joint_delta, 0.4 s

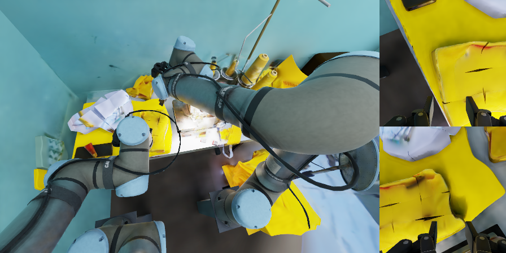R joints -63 -107 -101 -56 109 -31, 555 -19 161, -4 35 -94, 85 -49 -22, 42. L joints -98 -71 -143 -42 95 -72, 330 93 127, 27 6 -96, 87 -44 22, 48. Camera 69 4 740, 46 -19 -86, -22 -97 10

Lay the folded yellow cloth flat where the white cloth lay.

R504476516488496496499 L500500500500500500501
